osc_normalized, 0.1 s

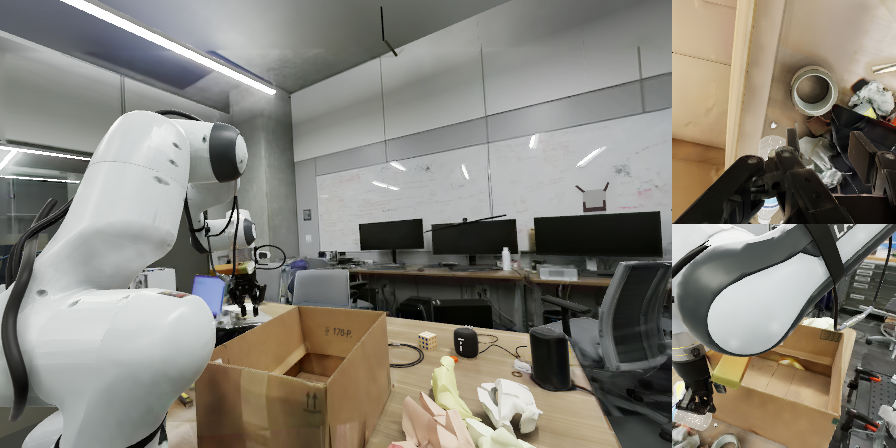R 506 400 280, 4 -7 -100, -40 91 -8, 40. Camera -91 -386 538, 82 57 3, 57 -82 -6

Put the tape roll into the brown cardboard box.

[-0.004, 0.036, -0.083, 0.000, 0.000, 0.000, 0.05]
